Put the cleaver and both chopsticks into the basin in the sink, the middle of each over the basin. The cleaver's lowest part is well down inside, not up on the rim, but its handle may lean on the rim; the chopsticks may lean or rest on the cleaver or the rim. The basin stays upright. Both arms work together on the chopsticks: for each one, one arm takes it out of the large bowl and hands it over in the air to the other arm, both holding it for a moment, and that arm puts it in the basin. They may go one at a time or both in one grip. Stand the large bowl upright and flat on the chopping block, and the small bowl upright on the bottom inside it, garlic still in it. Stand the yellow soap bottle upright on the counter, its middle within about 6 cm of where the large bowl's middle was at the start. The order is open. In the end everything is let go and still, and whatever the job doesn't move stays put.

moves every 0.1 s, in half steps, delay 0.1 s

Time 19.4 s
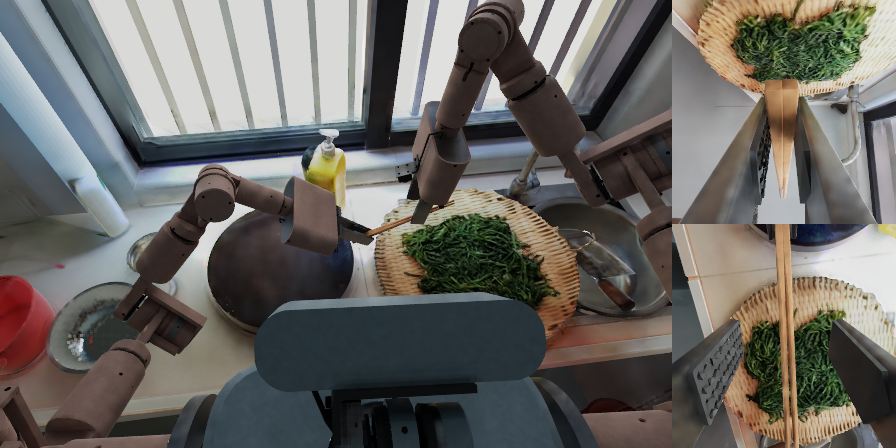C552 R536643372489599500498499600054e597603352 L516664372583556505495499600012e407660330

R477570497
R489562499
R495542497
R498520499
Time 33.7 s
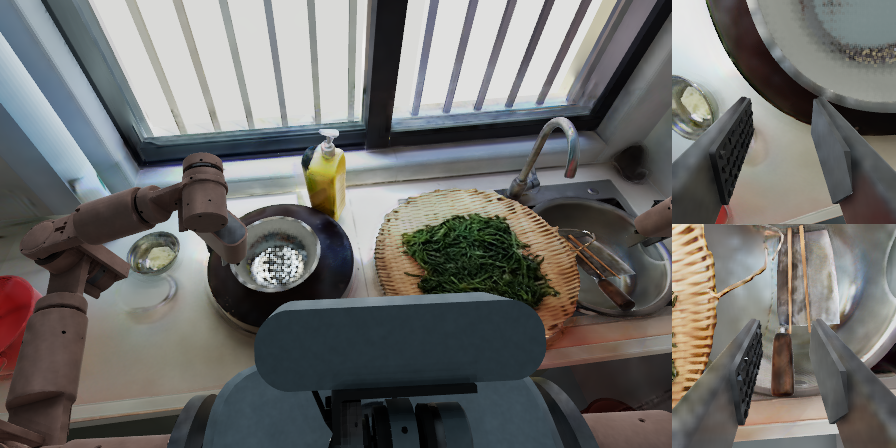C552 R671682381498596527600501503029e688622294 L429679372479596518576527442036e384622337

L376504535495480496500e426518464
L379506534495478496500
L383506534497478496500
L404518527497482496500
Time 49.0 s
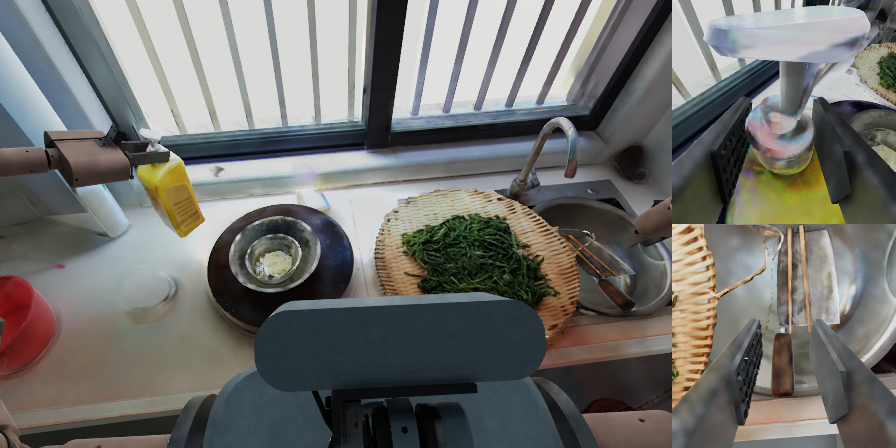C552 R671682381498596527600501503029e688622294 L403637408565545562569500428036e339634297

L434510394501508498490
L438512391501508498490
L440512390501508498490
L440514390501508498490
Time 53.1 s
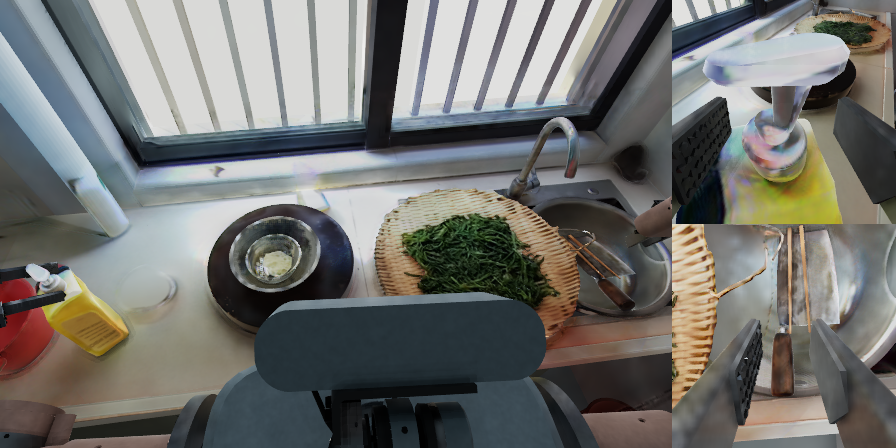C552 R671682381498596527600501503029e688622294 L367658342577540550554499416066e327621236

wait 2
L490494493
L482486487
L460472473
L443460463
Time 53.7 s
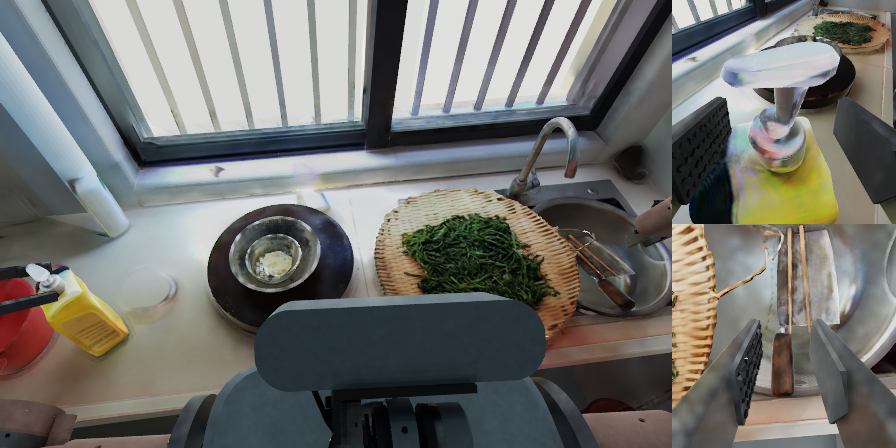C552 R671682381498596527600501503029e688622294 L364655340577540550554500416066e327620236

L437454460
L437454460
L453466473
L470480483
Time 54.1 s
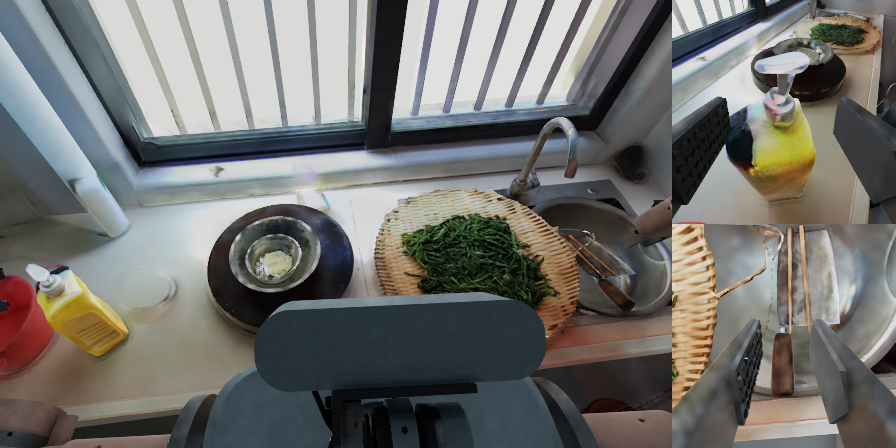C552 R671682381498596527600501503029e688622294 L351647332577540550554500416066e327616235

L488490492e500502500
L498496499e500510500
hold
hold
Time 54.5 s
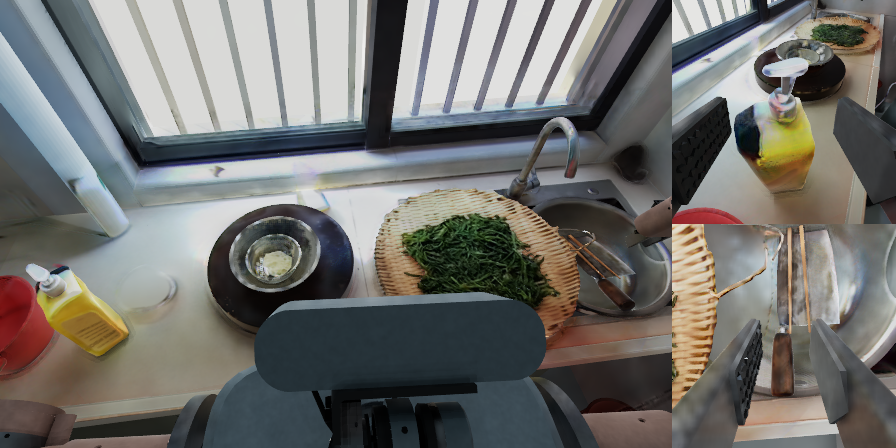C552 R671682381498596527600501503029e688622294 L348644331577540550554501416066e327614235

hold
hold
hold
hold
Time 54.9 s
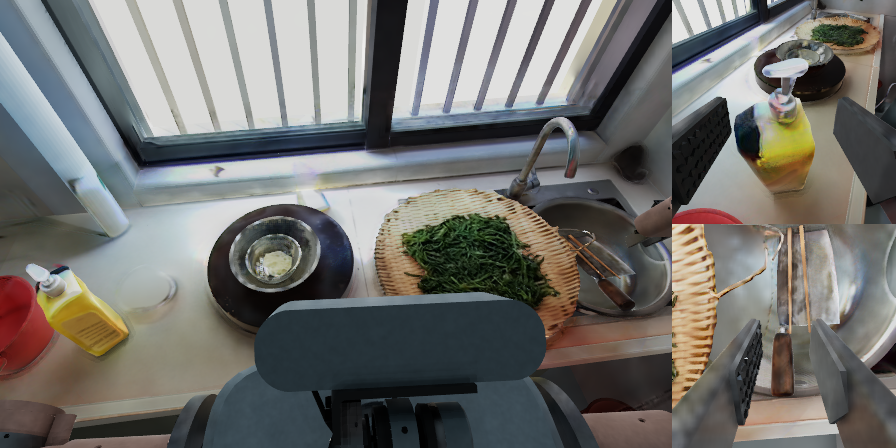C552 R671682381498596527600501503029e688622294 L348644331577540550554501416066e327614235

hold
hold
hold
hold
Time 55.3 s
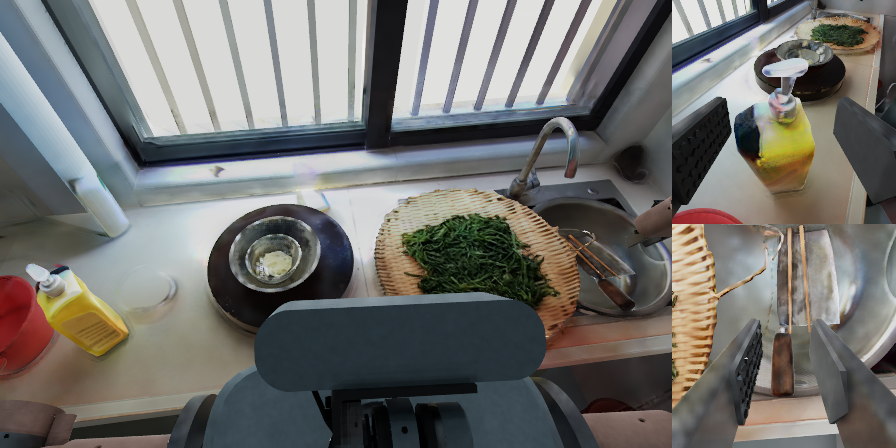C552 R671682381498596527600501503029e688622294 L348644331577540550554501416066e327614235

hold
hold
hold
hold
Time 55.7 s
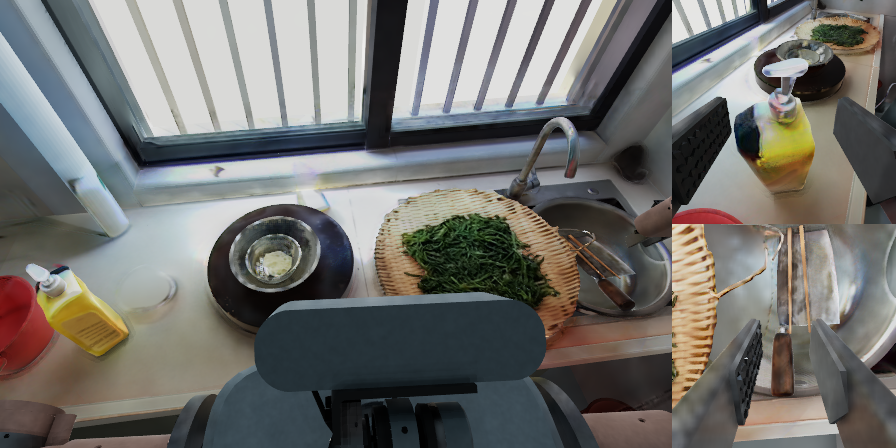C552 R671682381498596527600501503029e688622294 L348644331577540550554501416066e327614235

done
